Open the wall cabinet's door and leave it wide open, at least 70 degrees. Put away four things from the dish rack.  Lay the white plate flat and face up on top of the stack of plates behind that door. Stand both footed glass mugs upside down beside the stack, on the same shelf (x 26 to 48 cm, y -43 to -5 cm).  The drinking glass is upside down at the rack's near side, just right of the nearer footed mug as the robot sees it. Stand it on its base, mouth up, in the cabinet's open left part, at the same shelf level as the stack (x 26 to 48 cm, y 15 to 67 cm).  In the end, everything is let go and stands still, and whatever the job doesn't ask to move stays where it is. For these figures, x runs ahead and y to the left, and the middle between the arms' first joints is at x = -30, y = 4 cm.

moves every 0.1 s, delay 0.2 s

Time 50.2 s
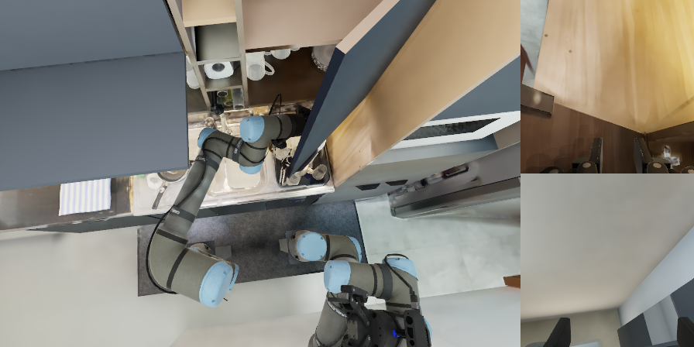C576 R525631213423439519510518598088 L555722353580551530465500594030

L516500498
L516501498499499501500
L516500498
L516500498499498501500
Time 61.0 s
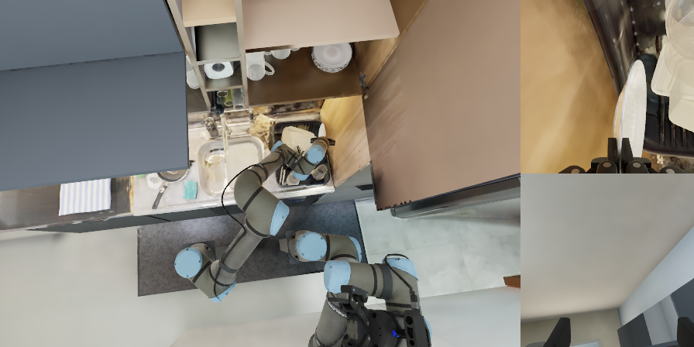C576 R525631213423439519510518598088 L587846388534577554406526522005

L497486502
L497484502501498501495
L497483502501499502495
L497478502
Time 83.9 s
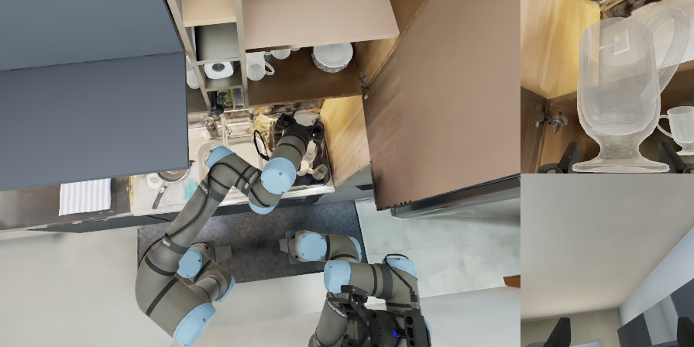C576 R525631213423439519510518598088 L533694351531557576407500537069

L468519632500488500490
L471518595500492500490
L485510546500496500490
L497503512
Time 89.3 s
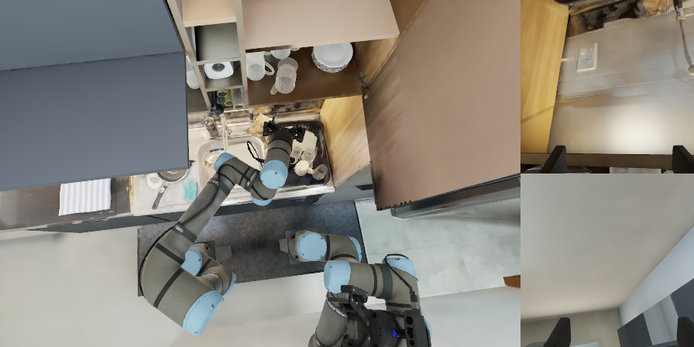C576 R525631213423439519510518598088 L528740366523555580404502527087

L559630534497524503500
L551634523498524503500
L543632510499523502500
L534627499500523500500
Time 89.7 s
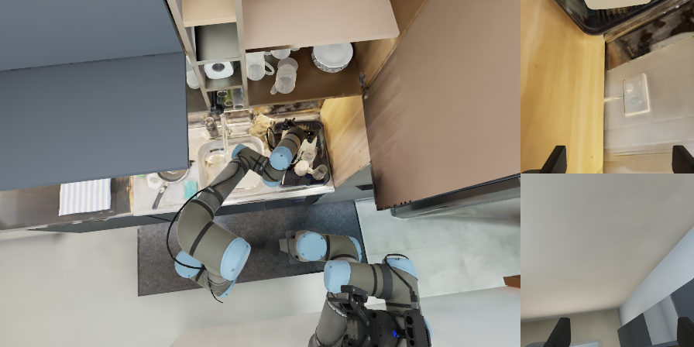C576 R525631213423439519510518598088 L549781378541559570414500551087

L525621489500522499500
L517608482500520499500
L511592477501516499500
L506574476501513499500
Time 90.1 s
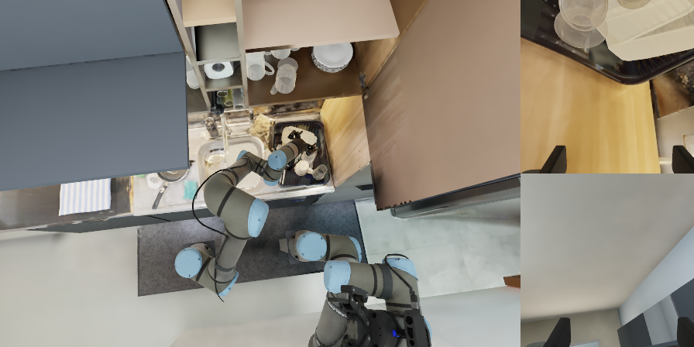C576 R525631213423439519510518598088 L561826378559559555432500573087

L503556479501510499500
L500534487500507499500
L499515494
L498503499
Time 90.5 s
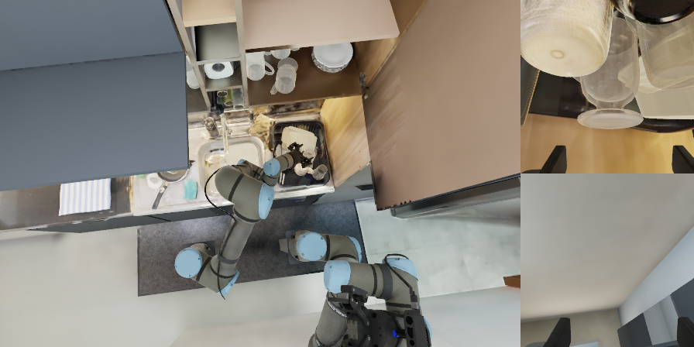C576 R525631213423439519510518598088 L564852370568557545445500583087

L499500500
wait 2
L504503503
L508507505
L512510506
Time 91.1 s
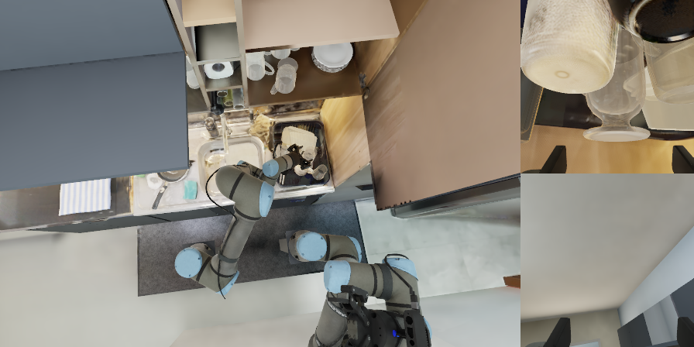C576 R525631213423439519510518598088 L564854369569557544446500584087

L512510505
L512510506
L512510506
L512511506
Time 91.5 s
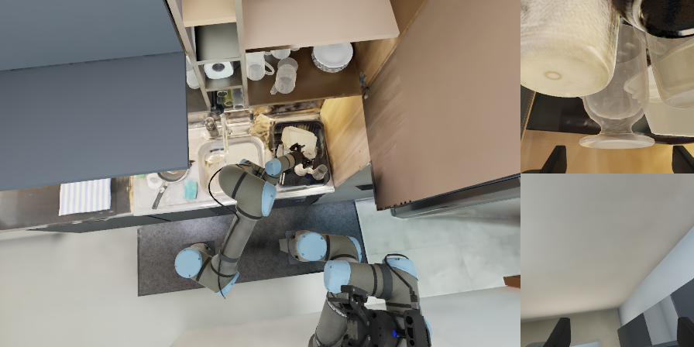C576 R525631213423439519510518598088 L568858372569557544446500584087

L512510506
L508507504
L506505502
L504504501
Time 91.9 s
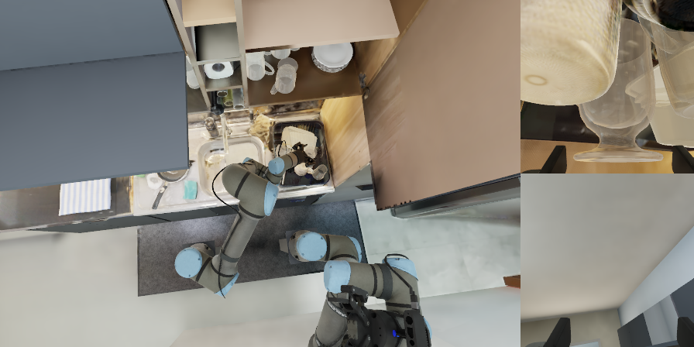C576 R525631213423439519510518598088 L572861374569557544446500584087

L503504501
L502502500
L501501500500500500460
L501501500500500500460
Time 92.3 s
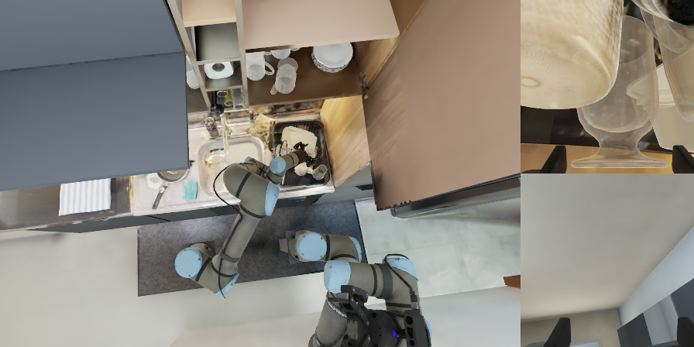C576 R525631213423439519510518598088 L573862374569557544446500584087

L500501499500500500460
L500501499500500500460
L500501499500500500460
L500501499500500500460
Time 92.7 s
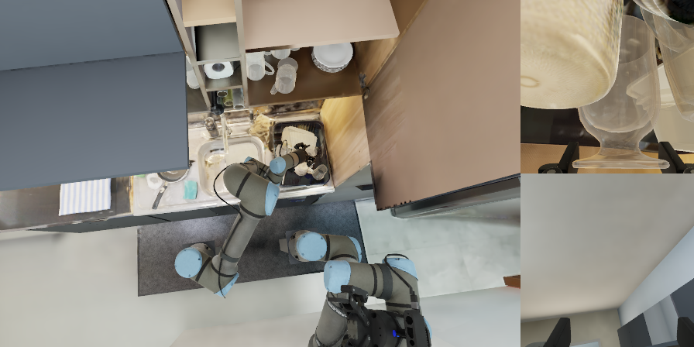C576 R525631213423439519510518598088 L573862375569557544446500584069

L500501499500500500460
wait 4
L500495500
L500489500
L500483500
L501479501
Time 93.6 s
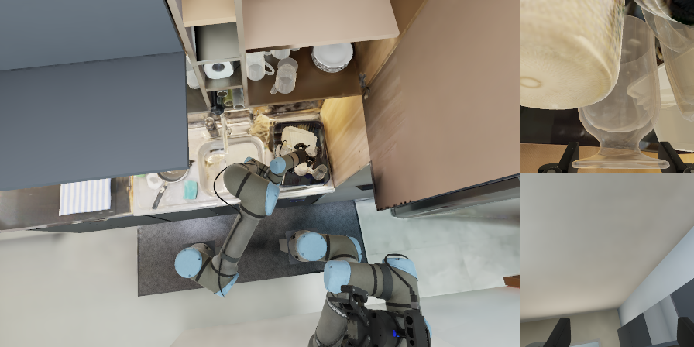C576 R525631213423439519510518598088 L573861374569558544446500584069

L501479501
L501482501
L500481502
L500481502
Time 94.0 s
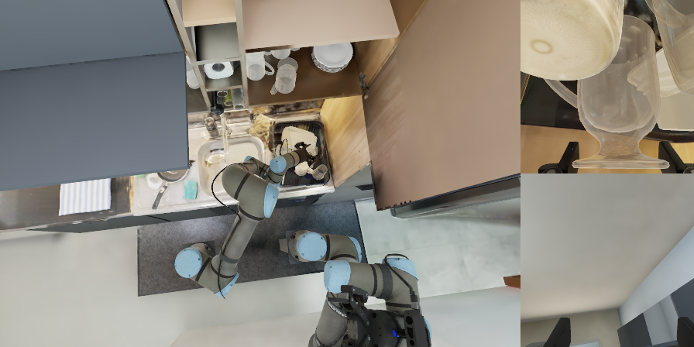C576 R525631213423439519510518598088 L573856374569558544446500584069

L500478502
L500479501
L500478501
L500482502
